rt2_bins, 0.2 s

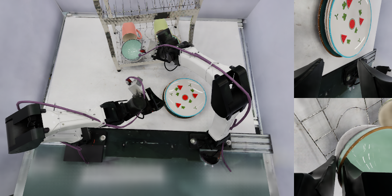R 426 -75 99, 51 26 -82, 86 -24 46, 10. L 156 -43 121, 56 -63 -54, 7 -62 78, 60. Camera -38 -2 827, 30 1 -95, 4 -100 0

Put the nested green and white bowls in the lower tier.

0 128 128 128 128 128 128 255 128 128 128 128 128 128 86
